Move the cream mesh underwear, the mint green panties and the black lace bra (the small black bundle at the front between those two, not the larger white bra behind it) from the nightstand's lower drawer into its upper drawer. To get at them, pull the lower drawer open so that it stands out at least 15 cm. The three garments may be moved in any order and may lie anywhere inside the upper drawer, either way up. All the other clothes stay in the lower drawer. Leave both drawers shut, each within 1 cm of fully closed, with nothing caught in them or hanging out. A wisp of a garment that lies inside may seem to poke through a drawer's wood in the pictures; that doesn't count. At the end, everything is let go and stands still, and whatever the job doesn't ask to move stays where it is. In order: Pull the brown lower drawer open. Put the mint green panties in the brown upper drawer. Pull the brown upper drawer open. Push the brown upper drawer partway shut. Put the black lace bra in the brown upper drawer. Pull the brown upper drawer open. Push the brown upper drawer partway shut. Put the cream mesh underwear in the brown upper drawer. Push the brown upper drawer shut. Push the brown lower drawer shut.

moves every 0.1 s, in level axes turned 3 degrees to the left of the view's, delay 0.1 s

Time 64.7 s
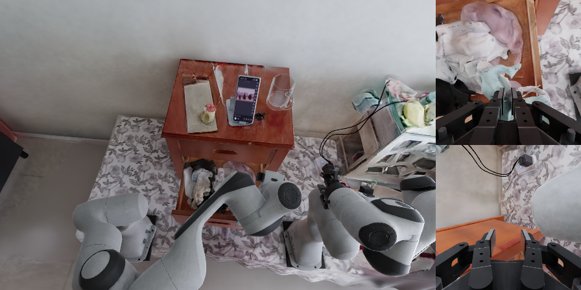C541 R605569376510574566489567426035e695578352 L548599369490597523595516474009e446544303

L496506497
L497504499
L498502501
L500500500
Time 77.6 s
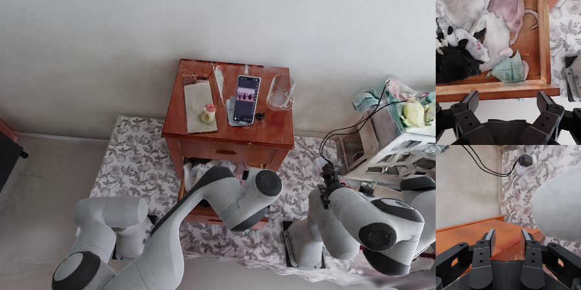C541 R605569376510574566489567426035e695578352 L538591363495599509597507476080e435539302

L495502497497499502500
L497501498
L498500499
hold
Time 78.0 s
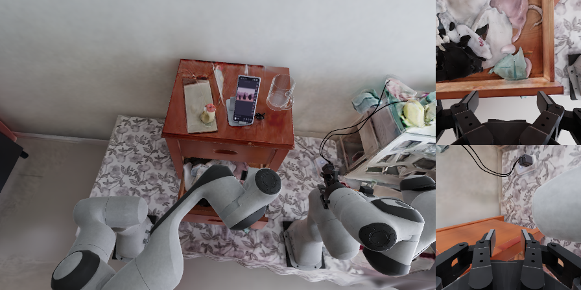C541 R605569376510574566489567426035e695578352 L536591362494600507597508477080e435539303

hold
hold
hold
hold
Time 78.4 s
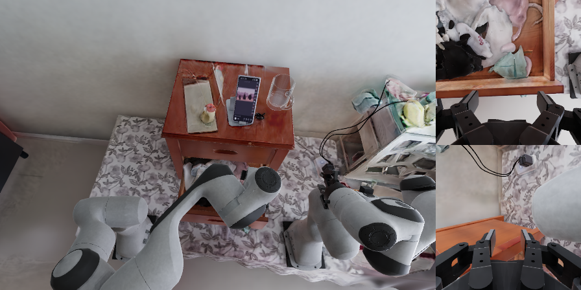C541 R605569376510574566489567426035e695578352 L536591362494600506597508477080e434538303

L497510505496498494500
L494520510491497488500
L491529515487495482500
L489535519486495478500
L492527516491497483500
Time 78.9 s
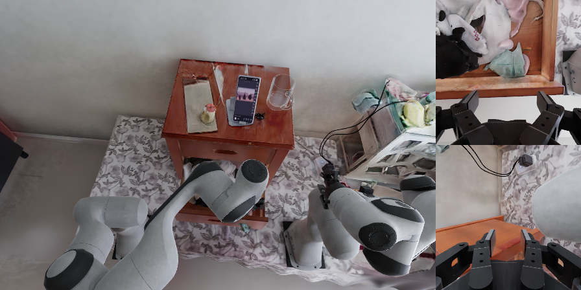C541 R605569376510574566489567426035e695578352 L535596363503600495598496481080e431537303

L492525515492497484500
L496520513493498484500
L497519513493498484500
L498513512496499488500
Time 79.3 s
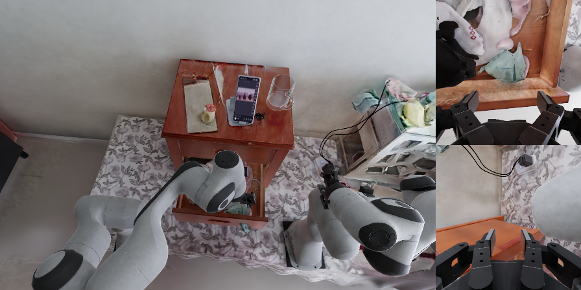C541 R605569376510574566489567426035e695578352 L532604366518597484597480488080e425536303

L499511511497499489504
L501508510498500490500
L502507509498500490500
L501507510498500490500
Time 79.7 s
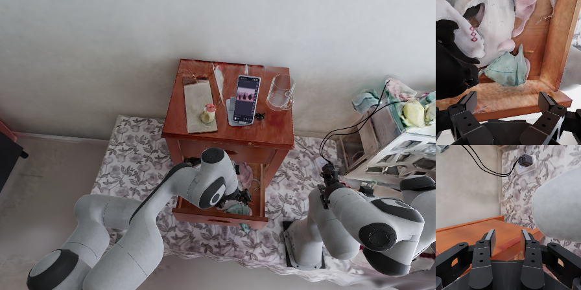C541 R605569376510574566489567426035e695578352 L530608368526594479596472492085e423536303

L502507510498500490500
L502506510498500491500
L502505509499500492500
L502504509500500492500
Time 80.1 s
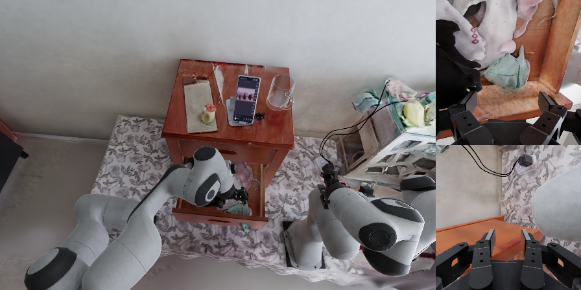C541 R605569376510574566489567426035e695578352 L529611369531592475594466495085e422535304

L503501508501501493500
L504499507502501494500
L505498507503501495500
L505497507503501496500
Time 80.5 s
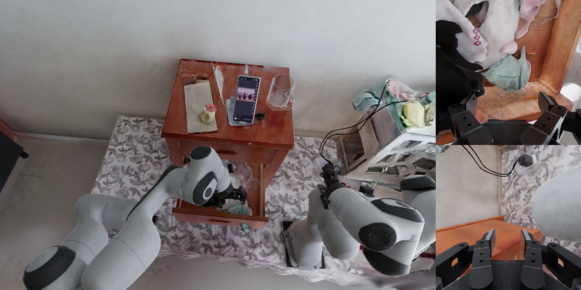C541 R605569376510574566489567426035e695578352 L528612369534590473593464496085e422534304

L505497507503501496500
L505497507503501496500
L504498505502501497500
L503499503
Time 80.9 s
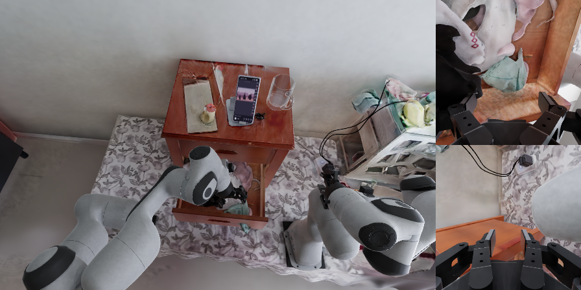C541 R605569376510574566489567426035e695578352 L529611370536590474592462495085e422534304

L501499502
hold
hold
hold
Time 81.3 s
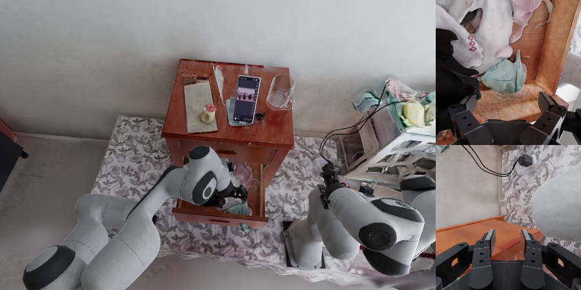C541 R605569376510574566489567426035e695578352 L530611371537590475592461494085e422534305

hold
L501503499
L501506499500500499500
L502508499
L502511498
L502512497501500499500
L502511497
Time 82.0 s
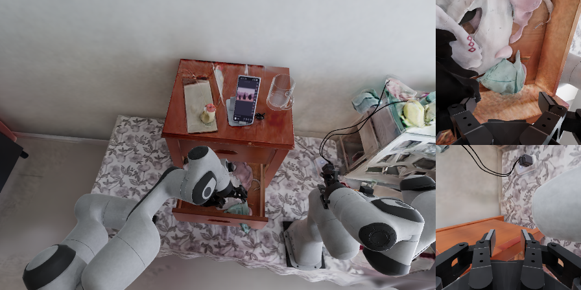C541 R605569376510574566489567426035e695578352 L530612371538589474591459495085e422534305

L502511497
L502512498500499499500
L502511498
L502512498
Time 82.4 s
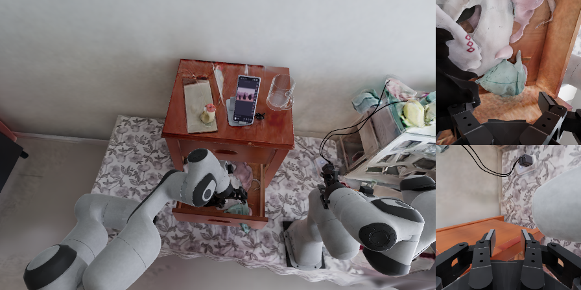C541 R605569376510574566489567426035e695578352 L530615370540588475591458495085e422534305

L502512498
L503511498
L503511498501500499500
L503512499
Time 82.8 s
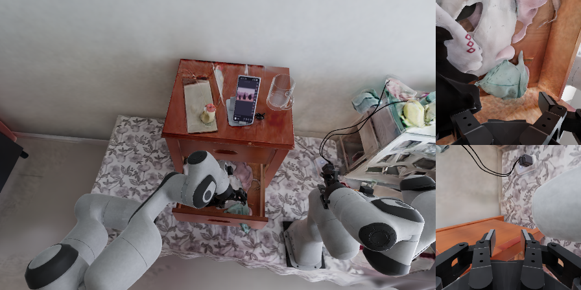C541 R605569376510574566489567426035e695578352 L531617370540588475590457496085e422534305

L503511499
L502512499
L503512499
L503510500
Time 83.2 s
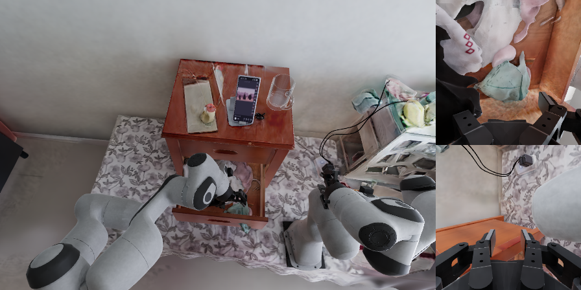C541 R605569376510574566489567426035e695578352 L531620369541587475590456496085e422534305

L502511500500500500500
L502511501
L502510501
L502510502
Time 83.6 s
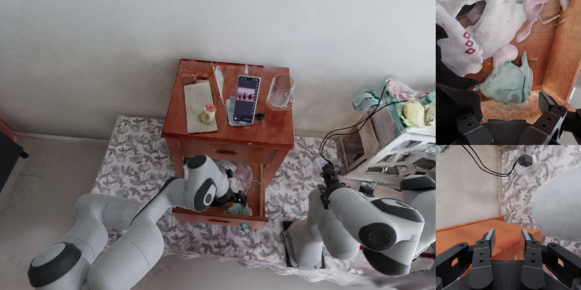C541 R605569376510574566489567426035e695578352 L531622369542587475590456496085e422533305

L503510502
L503511502
L503512502
L503513503
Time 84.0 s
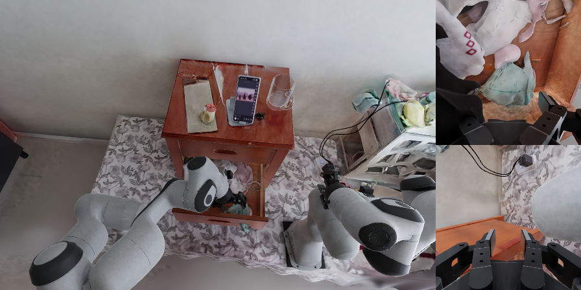C541 R605569376510574566489567426035e695578352 L531624368542587474590456496085e423533306

L503513503
L502513503
L502513504
L502513504
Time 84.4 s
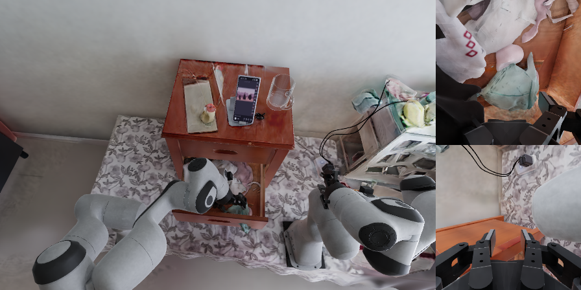C541 R605569376510574566489567426035e695578352 L531627368542587474590456496085e424533306

L502513504
L502511504
L500500500500500500500
L500500500
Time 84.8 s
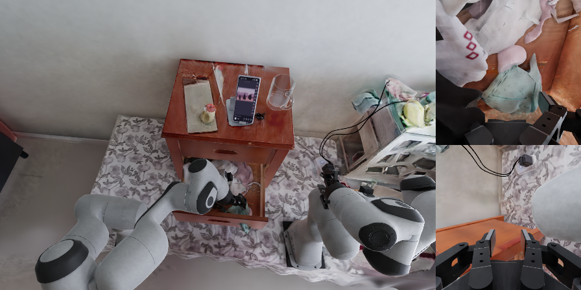C541 R605569376510574566489567426035e695578352 L532629368542587474590456496085e425533306

hold
hold
hold
hold
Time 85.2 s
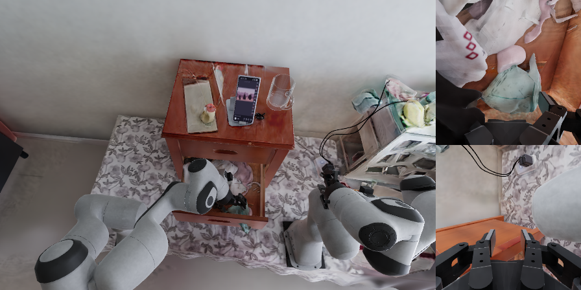C541 R605569376510574566489567426035e695578352 L532628368542587474589455496085e425533306

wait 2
L502500500
L505499500
L505499500501500501500
L508499500
L511499500
L513499500
L515499500
L516499501
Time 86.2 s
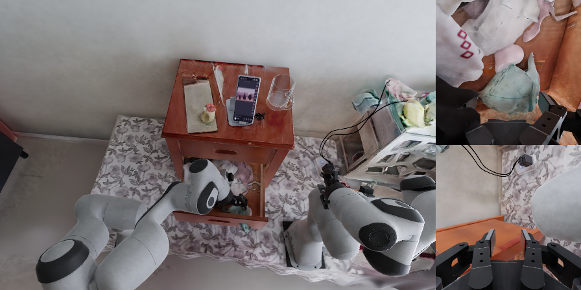C541 R605569376510574566489567426035e695578352 L533628367542587474589455495085e426533306

L516499501
L517499501
L517499501
L517499501
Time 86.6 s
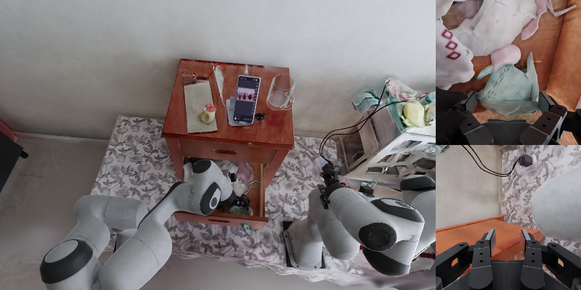C541 R605569376510574566489567426035e695578352 L535628367542587475589456494085e427533306

L518499501
L518499501
L518499501
L500500500500500500500
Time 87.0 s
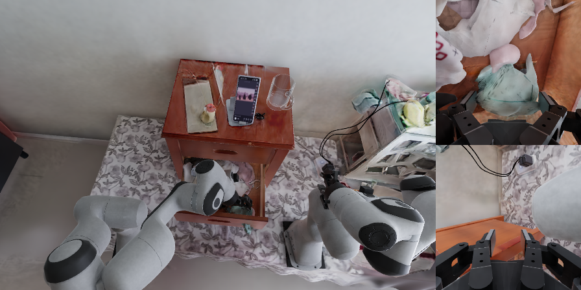C541 R605569376510574566489567426035e695578352 L537628367541587475590456494085e429533306

L500500500
hold
hold
hold
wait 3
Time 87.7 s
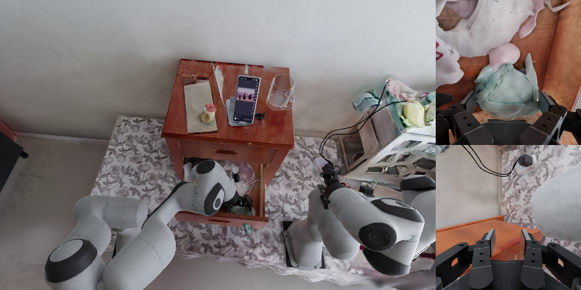C541 R605569376510574566489567426035e695578352 L538628367541588475590456494085e429533307

hold
hold
hold
hold
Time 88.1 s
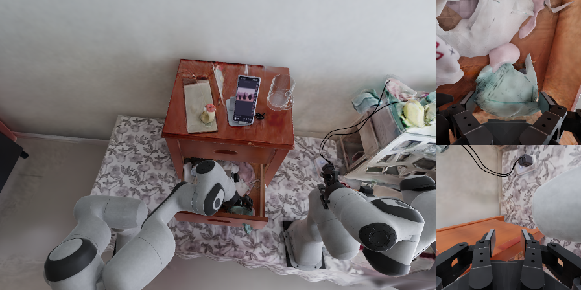C541 R605569376510574566489567426035e695578352 L538628367542587475589456494085e429533307

hold
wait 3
L502500500500500503500
L505500501501500505500
L508500501501500507500
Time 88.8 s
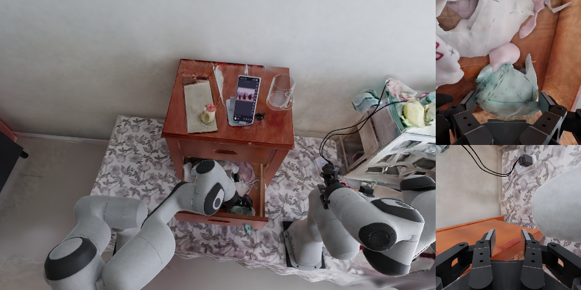C541 R605569376510574566489567426035e695578352 L538629367541588475590456494085e429532307

L512500501500499508500
L516498501499498506489
L517497499499498505489
L516496497498499504479
